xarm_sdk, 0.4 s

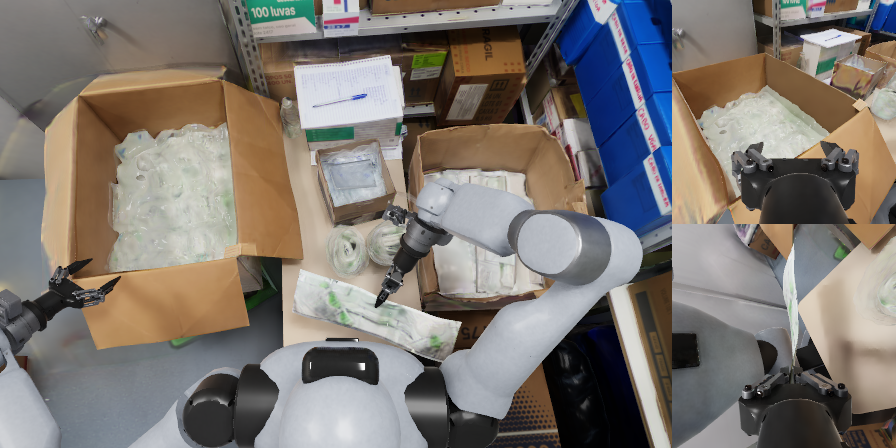R 210 -84 259, -59 40 -70, 64 -30 -71, 6. L 289 567 280, 69 -40 -60, -48 -88 4, 90. Camera 48 -5 1307, 33 2 -95, 1 -100 -2
right.set_servo_cartesian([209.7, -84.2, 259.4, -134.6, -4.8, 60.3])
right.set_gripper_position(56)
left.set_servo_cartesian([289.1, 567.0, 279.7, 176.4, -52.9, -26.0])
left.set_gripper_position(850)

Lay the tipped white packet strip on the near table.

right.set_servo_cartesian([197.5, -73.1, 185.4, -140.8, -6.3, 70.3])
right.set_gripper_position(0)
